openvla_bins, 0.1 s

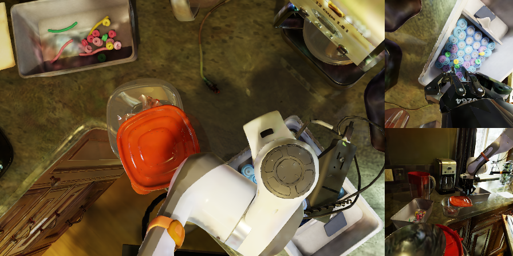R 171 73 932, 15 6 99, -36 93 0, 29. Camera 999, -16 -5 -99

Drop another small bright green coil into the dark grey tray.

129 128 130 128 128 128 86
